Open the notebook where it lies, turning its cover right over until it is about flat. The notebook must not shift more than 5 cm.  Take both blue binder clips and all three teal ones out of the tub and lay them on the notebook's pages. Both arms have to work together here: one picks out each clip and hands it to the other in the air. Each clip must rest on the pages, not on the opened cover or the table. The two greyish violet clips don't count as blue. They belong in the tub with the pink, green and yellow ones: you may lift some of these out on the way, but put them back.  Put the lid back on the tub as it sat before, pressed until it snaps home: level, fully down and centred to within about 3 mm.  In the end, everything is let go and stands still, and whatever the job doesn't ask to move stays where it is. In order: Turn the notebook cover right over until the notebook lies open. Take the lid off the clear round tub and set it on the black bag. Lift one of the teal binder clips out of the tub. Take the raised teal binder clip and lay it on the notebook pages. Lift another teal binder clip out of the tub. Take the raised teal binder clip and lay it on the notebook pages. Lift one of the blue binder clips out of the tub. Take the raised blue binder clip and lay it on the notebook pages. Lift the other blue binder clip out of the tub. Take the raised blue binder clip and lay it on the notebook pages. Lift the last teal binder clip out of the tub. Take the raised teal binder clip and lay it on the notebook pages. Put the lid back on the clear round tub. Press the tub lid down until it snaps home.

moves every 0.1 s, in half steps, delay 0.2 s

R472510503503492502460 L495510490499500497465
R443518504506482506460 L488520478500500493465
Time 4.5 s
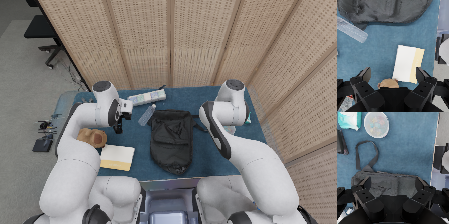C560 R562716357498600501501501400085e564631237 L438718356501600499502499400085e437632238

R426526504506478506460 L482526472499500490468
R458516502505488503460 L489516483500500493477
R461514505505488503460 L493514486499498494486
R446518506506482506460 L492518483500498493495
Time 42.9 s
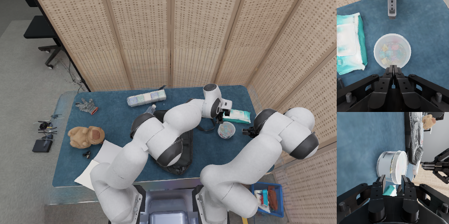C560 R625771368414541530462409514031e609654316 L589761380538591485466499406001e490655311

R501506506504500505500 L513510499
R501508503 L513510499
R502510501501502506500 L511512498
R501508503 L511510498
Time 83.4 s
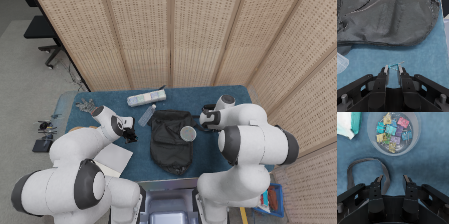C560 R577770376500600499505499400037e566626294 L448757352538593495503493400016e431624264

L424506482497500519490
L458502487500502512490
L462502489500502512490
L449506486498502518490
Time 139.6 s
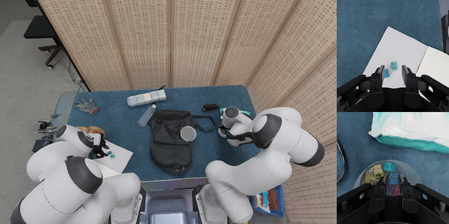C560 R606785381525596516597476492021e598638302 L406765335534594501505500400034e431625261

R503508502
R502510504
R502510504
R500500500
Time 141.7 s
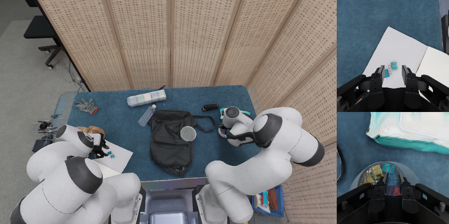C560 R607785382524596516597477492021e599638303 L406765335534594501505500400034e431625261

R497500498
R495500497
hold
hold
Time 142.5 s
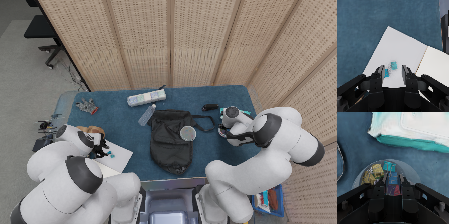C560 R606785381524596516597477492021e598638302 L406765335534594501505500400034e431625261

hold
R502502501
R502506501
R502508501
R502510504
R502510504
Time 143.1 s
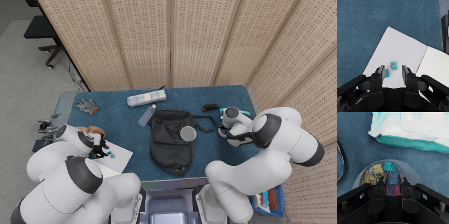C560 R606785381524596516597477492021e598638302 L406765335534594501505500400034e431625261

R500500500
R500500500
hold
hold
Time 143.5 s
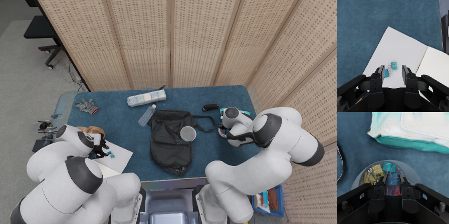C560 R607785381524596516597477492021e598638303 L406765335534594501505500400034e431625261

hold
R500504500
R502506501
R502510501
R503512502
R503512502
R502510501
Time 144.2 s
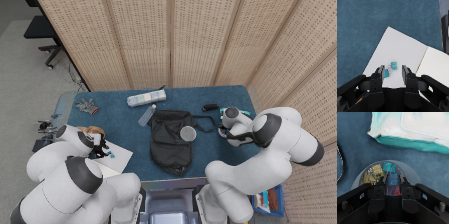C560 R607786382525596516597476492021e598638303 L406765335534594501505500400034e431625261

R501510498
R501510498
R501510498
R501510498
R501510498
R501510498
R501510498
R501510498
R501510498
R501510498
R491466492
R479424484
R476402463498498503500
R478418443494496506500
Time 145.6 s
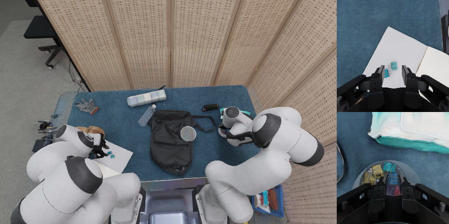C560 R605779381524596516597477492021e592635300 L406765335534594501505500400034e431625261

R491468430489494517500
R501490429486492522500e402484475
R503498421484490521500e420488477
R503500437489492517500e441492481
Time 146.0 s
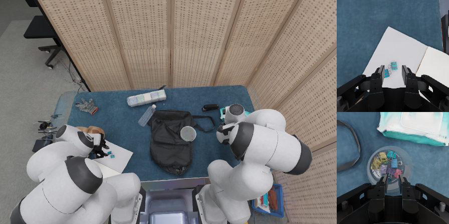C560 R602770372518598512598483496021e571626291 L406765335534594501505500400034e431625261

R502500446492494516500e459494483
R502500461494496513500
R502502471495496508500
R502502478494496506500
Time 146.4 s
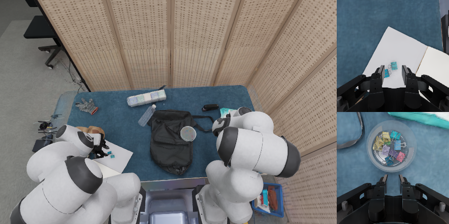C560 R603770361507600505600493501021e563625289 L406765335534594501505500400034e431625261

R501502479495498504500
R503500485497498505500
R501500487
R500502486498498503500
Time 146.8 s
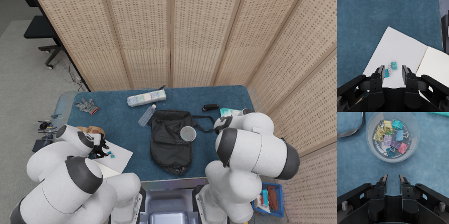C560 R603771357503600502600497503021e562625288 L406765335534594501505500400034e431625261

R501502484496498502500
R501500487497500505500
R503498495
hold
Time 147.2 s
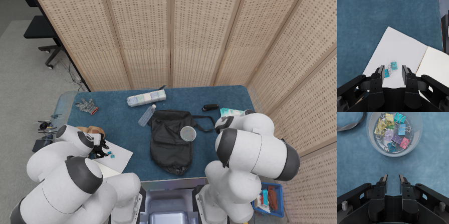C560 R603771354500600500600500504021e562625287 L406765335534594501505500400034e431625261

hold
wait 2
R498498529494500494500
R498496558489500488500
R496496569489502488500
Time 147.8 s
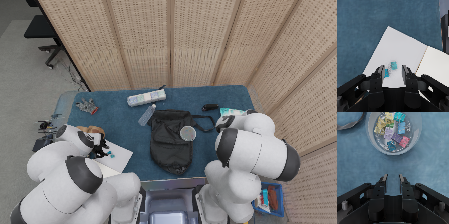C560 R603771355501600499600499504021e564625288 L406765335534594501505500400034e431625261

R502498563489502491500
R502498563488500490500
R496498564488502490500
R500510562488502490500
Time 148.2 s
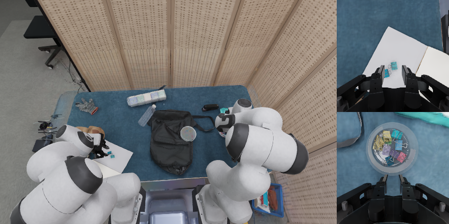C560 R603770369510599491599491504021e574627294 L406765335534594501505500400034e431625261

R504520553489500488500
R503524547492502490500
R506526523496502495500
R509528501
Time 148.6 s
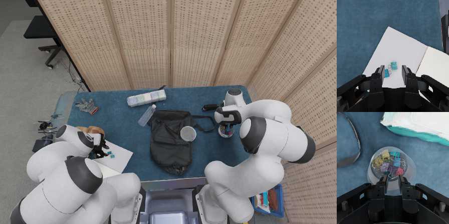C560 R602773380517597483599484504021e586633301 L406765335534594501505500400034e431625261

R506532494
R503526499
R503518502
R502516501
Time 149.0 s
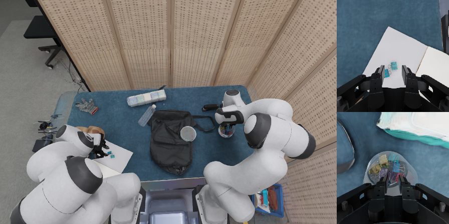C560 R604778379517597482598483504021e591636305 L406765335534594501505500400034e431625261

R502518501
R502518501
R503516502
R502512501
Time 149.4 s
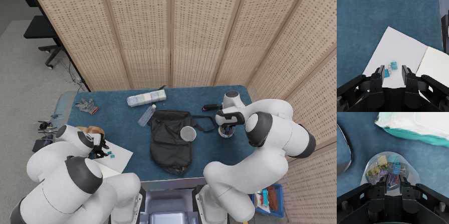C560 R604781379518597482598483504021e593637307 L406765335534594501505500400034e431625261

R501506503
hold
hold
hold
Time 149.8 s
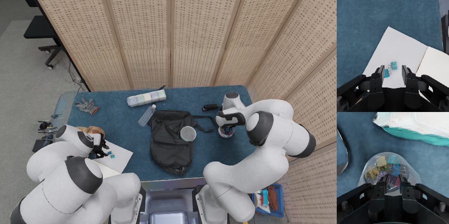C560 R605783379518597482598483504021e594638307 L406765335534594501505500400034e431625261

hold
R500506500
R501510498
R502512501502498501500
R501510503506498502500
R501504506512498500500
R500502504517498499500
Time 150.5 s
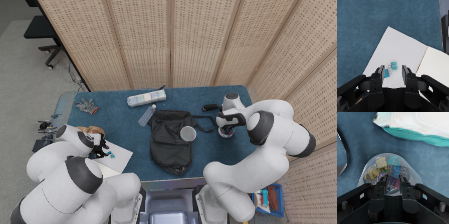C560 R605784380517597484599483504021e595639307 L406765335534594501505500400034e431625261

R501500506519496500500
R500500504519496500500
R502500501512498500500
hold
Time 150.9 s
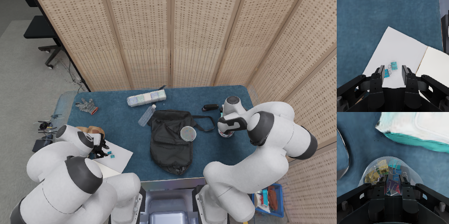C560 R605785381517599497599483505021e594638306 L406765335534594501505500400034e431625261

hold
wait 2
R499498494
R498500489
R498500489
